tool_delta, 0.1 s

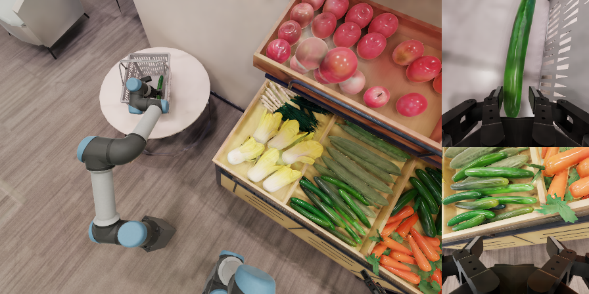R 552 914 -163, 2 74 67, 70 47 -54, 85. L -430 1224 859, 17 91 38, 95 -26 19, 36. Camera 1298, 0 93 37, 100 0 0

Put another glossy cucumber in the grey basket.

R500500500500500500500 L507512454508503513499
